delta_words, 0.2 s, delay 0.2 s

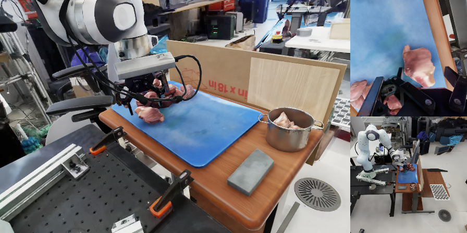R -121 311 540, 0 100 1, -93 0 -37, 86. Camera 358, -6 54 84, 99 11 0

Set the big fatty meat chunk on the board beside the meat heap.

R right 2 down 23 away 8 cw 1 open 1
